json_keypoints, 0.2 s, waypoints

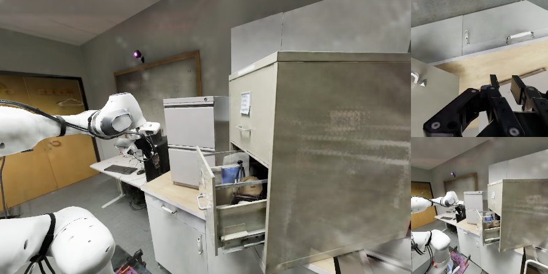R 340 85 369, 34 2 -94, 23 97 10, 21. Camera -84 -498 654, 81 54 -23, 55 -84 -5
{"arm": {"points": [299.6, 82.6, 481.5, 335.8, 65.0, 366.6, 345.1, 105.0, 370.8]}}

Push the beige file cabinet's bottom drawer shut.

{"arm": {"points": [314.6, 50.8, 462.3, 368.3, 10.0, 362.5, 378.4, 27.6, 362.8]}}
